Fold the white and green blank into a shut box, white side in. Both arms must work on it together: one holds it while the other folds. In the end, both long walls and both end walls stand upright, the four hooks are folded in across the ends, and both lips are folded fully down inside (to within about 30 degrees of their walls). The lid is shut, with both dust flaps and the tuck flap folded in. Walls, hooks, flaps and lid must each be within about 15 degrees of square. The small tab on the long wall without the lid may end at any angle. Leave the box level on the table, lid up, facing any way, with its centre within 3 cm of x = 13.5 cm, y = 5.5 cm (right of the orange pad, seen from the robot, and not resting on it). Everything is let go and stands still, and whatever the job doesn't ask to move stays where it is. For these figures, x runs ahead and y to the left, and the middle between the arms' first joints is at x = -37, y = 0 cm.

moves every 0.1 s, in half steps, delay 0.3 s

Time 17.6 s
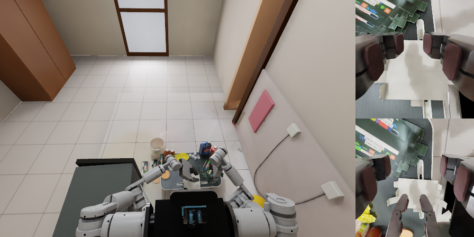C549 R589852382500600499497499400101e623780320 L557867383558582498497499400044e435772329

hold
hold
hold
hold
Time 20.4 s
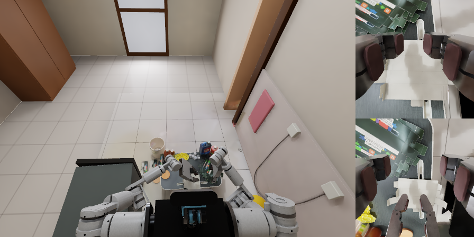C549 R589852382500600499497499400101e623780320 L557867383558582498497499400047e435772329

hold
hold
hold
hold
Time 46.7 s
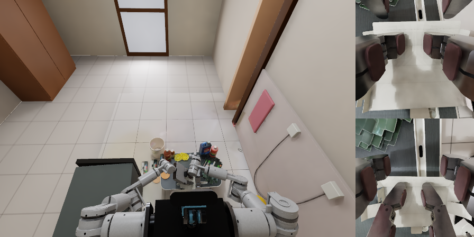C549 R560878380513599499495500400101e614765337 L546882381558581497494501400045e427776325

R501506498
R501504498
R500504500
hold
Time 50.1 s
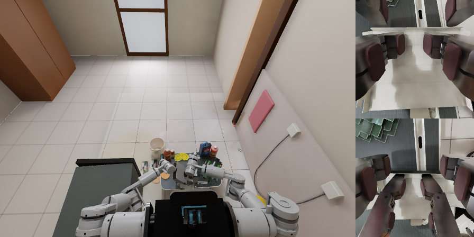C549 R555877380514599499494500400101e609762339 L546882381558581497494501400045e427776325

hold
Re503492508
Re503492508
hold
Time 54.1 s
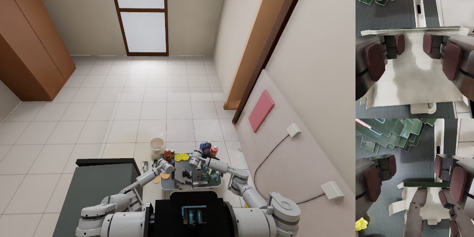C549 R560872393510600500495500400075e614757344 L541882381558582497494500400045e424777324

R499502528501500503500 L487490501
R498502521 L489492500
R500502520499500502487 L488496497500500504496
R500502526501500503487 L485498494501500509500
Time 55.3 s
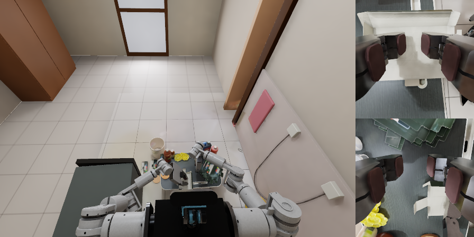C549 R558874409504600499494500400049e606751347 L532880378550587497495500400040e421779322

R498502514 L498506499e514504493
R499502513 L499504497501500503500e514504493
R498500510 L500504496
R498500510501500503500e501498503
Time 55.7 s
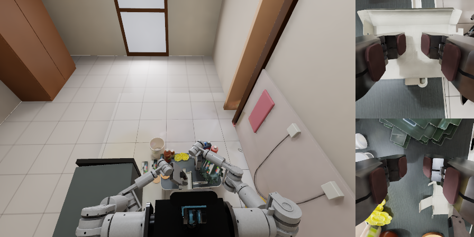C549 R558874412502600499494499400042e603750347 L532880378548588498496500400040e422779321

R500500511e504498502 L498502499
R501502507 L498504499499500502500
R499500506
R499500506 L500502500
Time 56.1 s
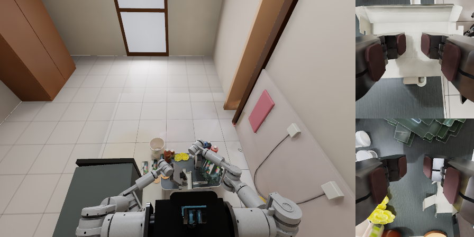C549 R556874414500600499495499400041e601749347 L531881377547588498496500400040e423780320

R499500506 L498502499
R502500505
R500500504 L498502499499500502500
L500504500e509502495
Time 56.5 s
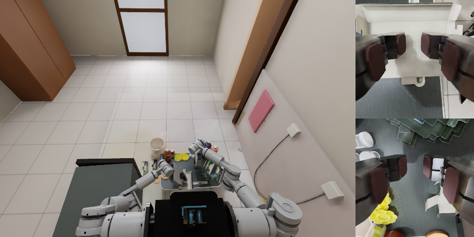C549 R558875416500600500494500400041e599748348 L531882377547588498496500400039e423780320

Re509500504 L500504500e508504492
Re512500503 L501504498
R506500502 L501504498
L500504500
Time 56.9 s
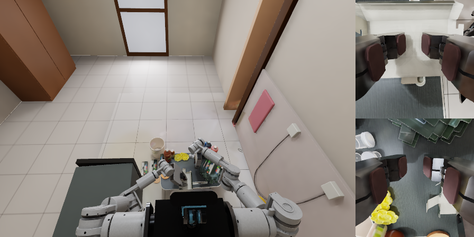C549 R557875416500600499494499400041e598747348 L531882377546589498496500400041e424780320

L500504500
L500504500
L500506500
L499504497
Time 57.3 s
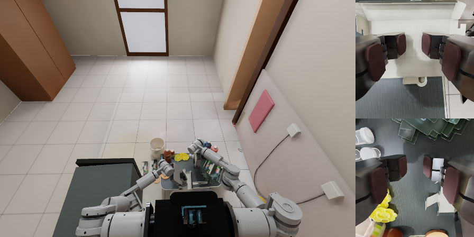C549 R556874416500600500495500400041e598746348 L531883378546589498496500400040e425780320

L499504497
L499508487
L500500496
L500500500500500500500
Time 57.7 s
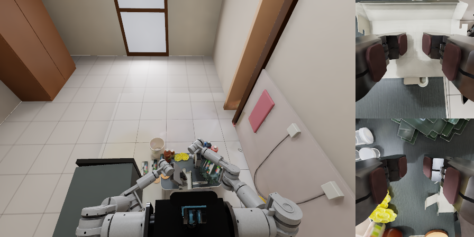C549 R556875416500600500495500400041e598746348 L531883378546589498497500400038e425780320

L500500500500500500500
L501504494
L500502496
hold
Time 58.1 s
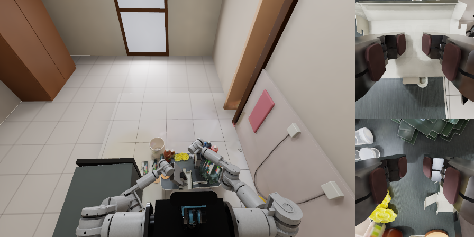C549 R556875416500600500495500400041e598746348 L531882378547588498497500400039e425780320

hold
hold
L500502500
L500504500
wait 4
R495508496500498500500
R491514492500496500500
R489514491
R493510495500496500500
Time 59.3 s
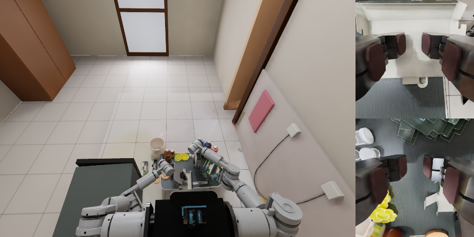C549 R556875416500600500495500400041e598746348 L531883378547588498497500400040e425780320

R493508497
R491510496
R492512494
R493510497
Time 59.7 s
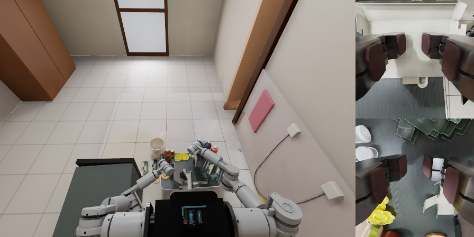C549 R556877415501600500497500400041e596747347 L531883378547588498497500400040e425780320

R493508497
R494504498e499498502
R494502498e499496502
R500500500
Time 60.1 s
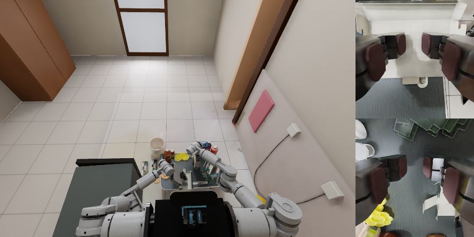C549 R554879415500600500497500400041e592746346 L531883378547588498497500400040e425780320

R494500499
R494500499
R494500499
R492500499
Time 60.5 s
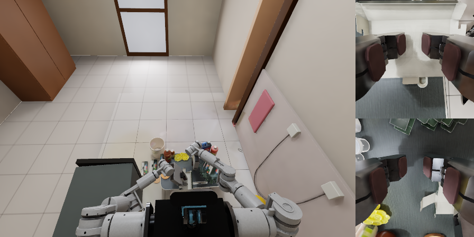C549 R553880414501600500497500400041e589745345 L531883378547588498497500400040e425780320

R494500499
R496500500
R496498500e500494504
R494498499e502494505
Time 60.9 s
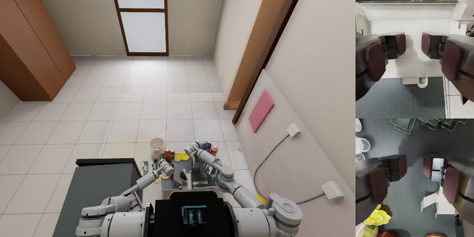C549 R551880414500600500497500400041e587745344 L531883378547588498497500400040e425780320

R500500504
R497500501
hold
R496500500e508496508
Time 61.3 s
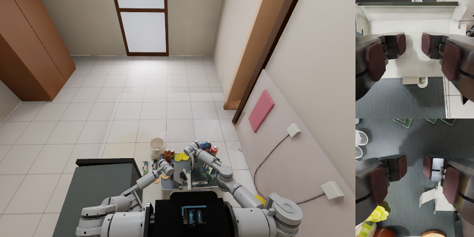C549 R550880413500600500497500400041e585743344 L531883378547588498497500400040e425780320

R494500499e509494508
R498498504
hold
R496500500
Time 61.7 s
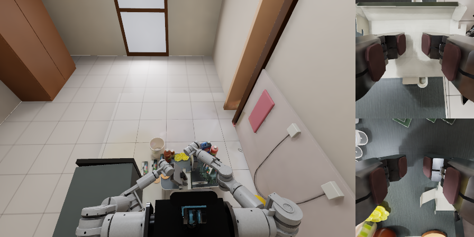C549 R547880413500600500498500400041e585743344 L531883378547588498497500400040e425780320

R496500500
Re508494508
Re509494508
Re509494508
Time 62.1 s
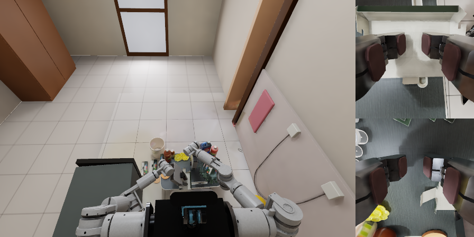C549 R548880413500600500497500400041e584742345 L531883378547588498497500400040e425780320

Re509494508
R497500507500498511500
R495498513501498522500
R492498509500502520500e630516538
R495496507501500513500e554510510
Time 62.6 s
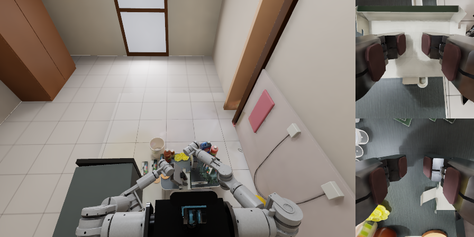C549 R547880413498600500498500400041e587742345 L531883378547588498497500400040e425780320

R490498509501500507500
R491500501e494502498
R491500501
R486500498
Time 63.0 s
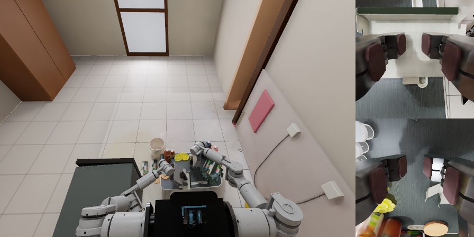C549 R546879416487599501498501400041e603744351 L531883378547588498497500400040e425780320

R487500499
R489500500
R489500500
R489500500
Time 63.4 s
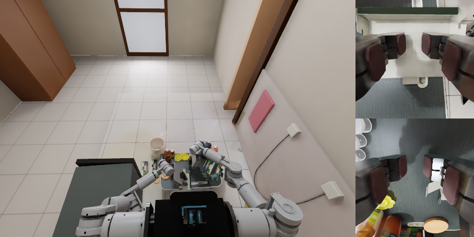C549 R544879416486599501498501400041e601744350 L531883378547588498497500400040e425780320

R492500499
R493500495
R498502495
R500502496
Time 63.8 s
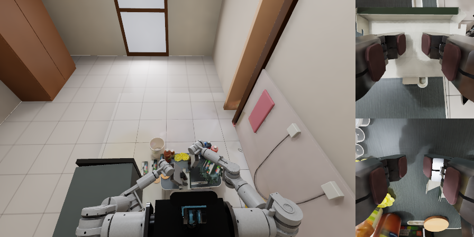C549 R542879416486599501498501400041e598744349 L531883378547588498497500400040e425780320

R497500497
hold
R496500498
R497500497
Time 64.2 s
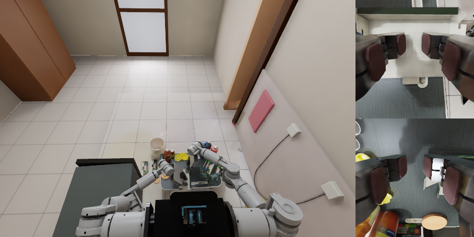C549 R539879415486599501499501400041e598744349 L531883378547588498497500400040e425780320

R495500496
hold
R496500498
R497500497
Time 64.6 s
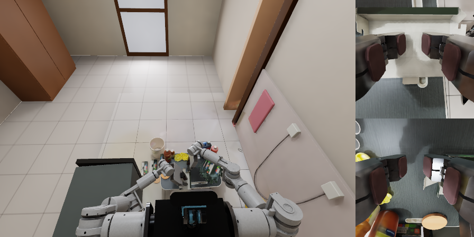C549 R539879415486599501499501400041e598744349 L531883378547588498497500400040e425780320

R497500497
R496500498e496508494
R495500496
R492500492
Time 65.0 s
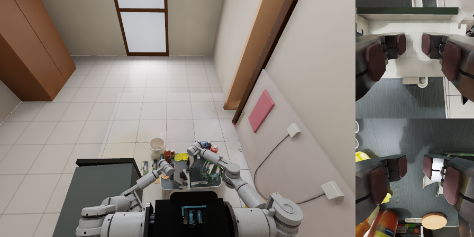C549 R538879414486599501499501400041e598744349 L531883378547588498497500400040e425780320

hold
hold
hold
hold
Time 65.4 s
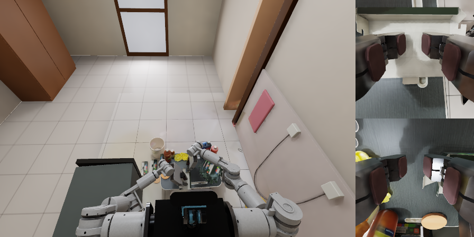C549 R538879414486599501499501400041e598745349 L531883378547588498497500400040e425780320

R498500499
R497500497
hold
R497500497
R497500497
hold
R499500497
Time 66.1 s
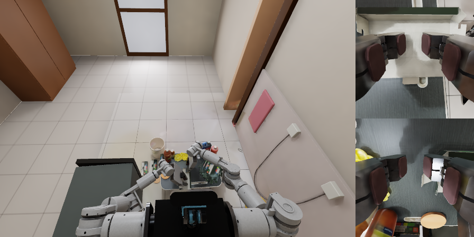C549 R537879414486599501499501400041e598745349 L531883378547588498497500400040e425780320

R498500495
R498500495
R498500495
hold
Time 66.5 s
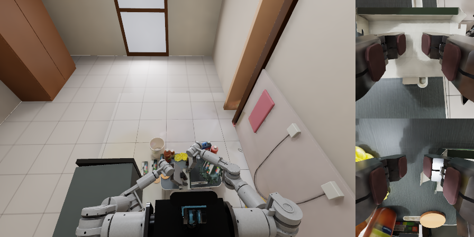C549 R536879413486599501499501400041e599746349 L531883378547588498497500400040e425780320

hold
hold
hold
hold
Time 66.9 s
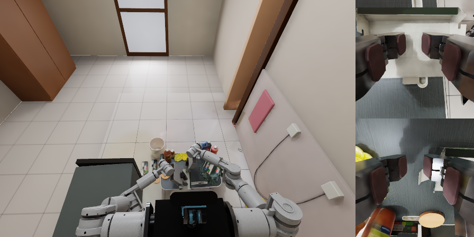C549 R536879412486599501499501400041e600746349 L531883378547588498497500400040e425780320

R499500497
R500500496
R502500494
hold
R501502498
R500500496
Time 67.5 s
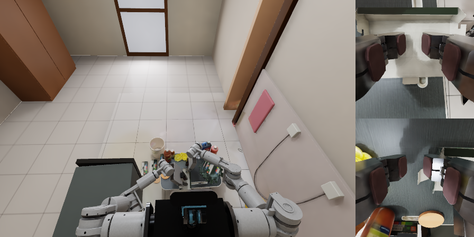C549 R536879411486599501499501400041e601746349 L531883378547588498497500400040e425780320

R500500496
hold
hold
hold
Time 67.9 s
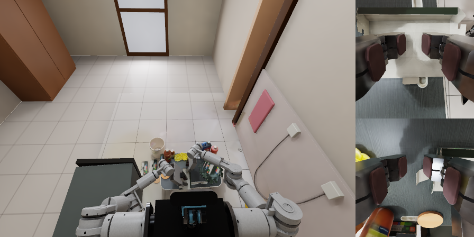C549 R536879411486599501499501400041e602747349 L531883378547588498497500400040e425780320

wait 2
R501498507
R501498518
R528472512500498500500
R558448503500496500500
R549462493500488500505
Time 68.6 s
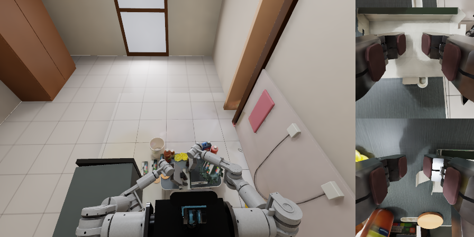C549 R539880412487599501498500400041e605746350 L531883378547588498497500400040e425780320

R533486488501484498505e539518495
R519492482501482498500e524524489
R514494478500484500500
R514496488500490500500
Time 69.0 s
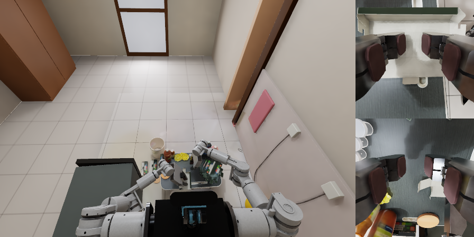C549 R548872412487599500506501400043e615745352 L531883378547588498497500400040e425780320

R516496487501490498500
R515494480501488498500
R518496479500486500505e520524484
R519496480500486500500e518528484
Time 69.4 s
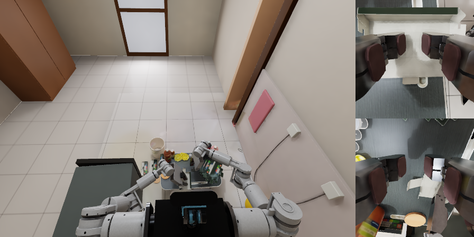C549 R549870408487599499516501401044e619749350 L531883378547588498497500400040e425780320

R513496475498488499500
R512496483500490500500
R512498483500490500500
R512498477501488498500
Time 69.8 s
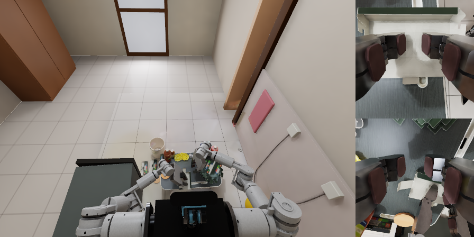C549 R552869403488599498527501404048e624752348 L531883378547588498497500400040e425780320

R511496474501486498500e512522483
R513498475501486498505e510524482
R505498472500486500500
R505498483500490500500
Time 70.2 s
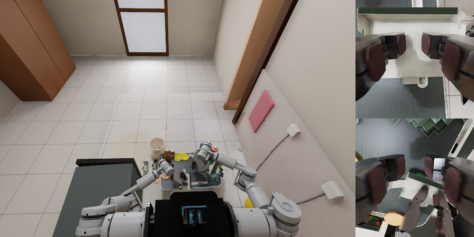C549 R555868398490599497536501407048e627753347 L531883378547588498497500400040e425780320

R504498484500488500500
R503498477500482500500
R505500474501480498500e505516487
R503500477501484498500e502518486
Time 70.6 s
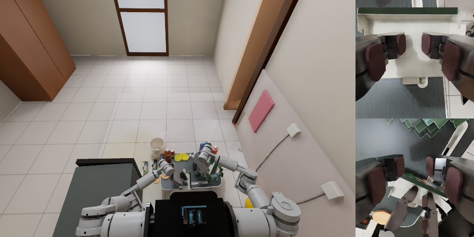C549 R556868394490599497544501410050e629756344 L531883378547588498497500400040e425780320

R498500475500484500500
R498500473500482500500
R499500471501482498505
R498500473503482499500
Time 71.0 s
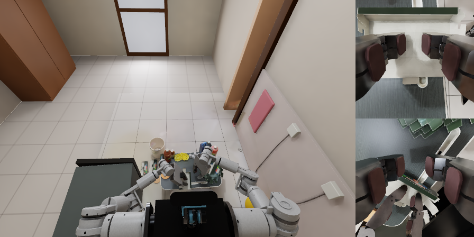C549 R557868389491600496556501417050e631758343 L531883378547588498497500400040e425780320

R497500472502482501500
R499502471500482500500
R498500473501482498500e498512490
R498500473501482498500e496514490
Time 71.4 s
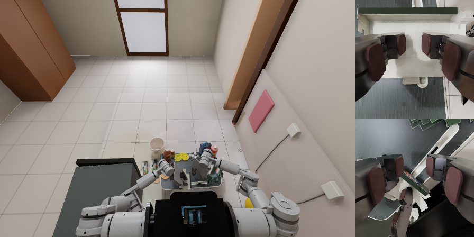C549 R556868384492600496565502424053e632759342 L531883378547588498497500400040e425780320

R497500481500490500500
R496500483500490500505
R498500475501484498505
R498500473501482498500
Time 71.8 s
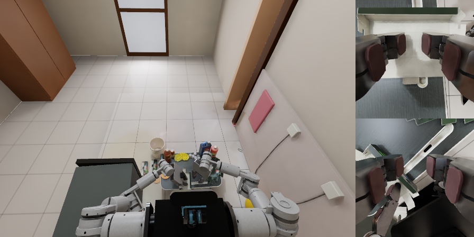C549 R557868378494600495574501433053e633761340 L531883378547588498497500400040e425780320

R497502472500480500500
R496502474502480501500
R496500474503480499500
R497500471501478498500
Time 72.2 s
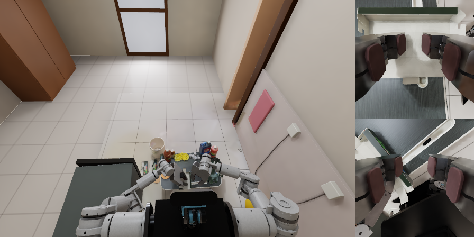C549 R555868373495600495583502444056e633762339 L531883378547588498497500400040e425780320

R498500480501484498500
R495502481500486500500
R491502475500484500500
R491502475500484500500e491512490
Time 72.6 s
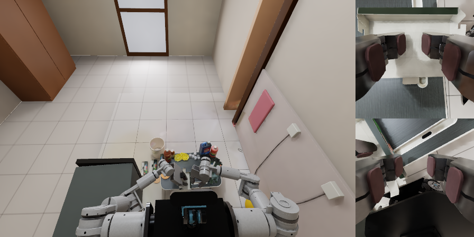C549 R554868368496600495590501455057e633762339 L531883378547588498497500400040e425780320

R492502473500484500500e491512490
R491502475498488499500
R492502479498488499500
R489502480500486500500
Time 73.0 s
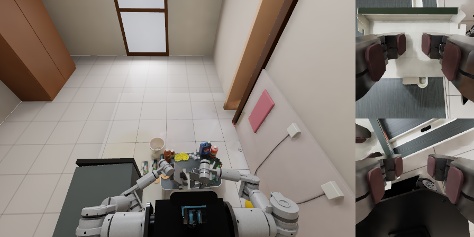C549 R554869362497600495594501466056e633764338 L531883378547588498497500400040e425780320

R491502481500488500500
R491500481500488500500
R494500484500490500500
R493502486499490502500
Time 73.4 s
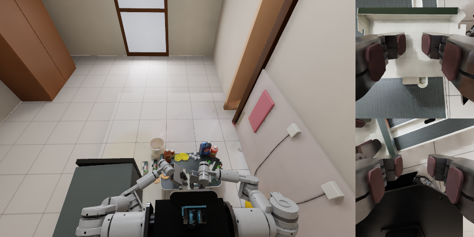C549 R552869358498600494597501474056e632764337 L531883378547588498497500400040e425780320

R494502489499492502500
R495502491500494500505
R493500491500492500505
R496500490500494500500
